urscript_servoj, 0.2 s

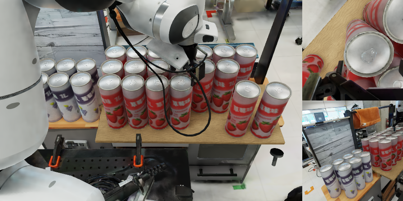R joints -12 21 -14 -121 9 144 12, 525 -258 282, 3 0 -100, 69 72 2, 88. Camera -131 -209 908, 66 6 -75, 5 -100 -4
servoj([-0.2080, 0.3589, -0.2523, -2.1185, 0.1540, 2.5085, 0.2023])
rq_move(1)

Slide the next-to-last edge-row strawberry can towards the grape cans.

servoj([-0.2068, 0.3324, -0.2591, -2.1163, 0.1263, 2.4427, 0.2189])
rq_move(0)
